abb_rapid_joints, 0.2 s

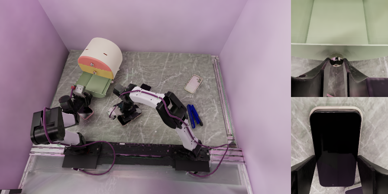R joints 56 125 96 -57 -20 -73, 213 62 35, -24 26 -94, 77 64 -1, 72. L joints 18 83 9 53 32 11, 320 320 63, 92 -26 -28, -27 -96 1, 22. Camera -162 -49 974, 47 1 -88, 4 -100 1
T_ROB_R: MoveAbsJ [56.1,124.6,95.5,-56.6,-20.1,-72.8], vmax, fine, tool0;
T_ROB_R: g_MoveTo 71.6;
T_ROB_L: MoveAbsJ [18.3,83.2,9.0,53.4,32.3,10.9], vmax, fine, tool0;
T_ROB_L: g_MoveTo 22.5;

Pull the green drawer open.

T_ROB_R: MoveAbsJ [56.2,124.6,95.6,-56.4,-20.1,-72.7], vmax, fine, tool0;
T_ROB_R: g_MoveTo 57.1;
T_ROB_L: g_MoveTo 4.6;
